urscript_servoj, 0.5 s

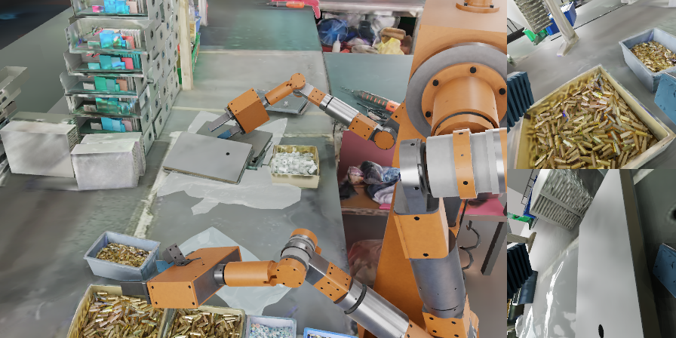R joints 116 -86 -80 -83 46 67 7, 605 -223 99, 70 54 -47, 2 -67 -75, 88. L joints -70 -98 99 -140 13 52 20, 464 394 144, 93 1 -36, -11 -94 -32, 88. Camera 75 867 760, 30 -78 -55, -94 -35 0
servoj([2.0178, -1.4978, -1.3930, -1.4565, 0.8008, 1.1675, 0.1161]) # right
rq_move(0) # right
servoj([-1.2272, -1.7086, 1.7303, -2.4473, 0.2258, 0.9131, 0.3459]) # left
rq_move(0) # left

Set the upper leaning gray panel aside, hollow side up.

servoj([2.0170, -1.5040, -1.3961, -1.4547, 0.7933, 1.1588, 0.1123]) # right
servoj([-1.2262, -1.7112, 1.7313, -2.4424, 0.2274, 0.9094, 0.3464]) # left
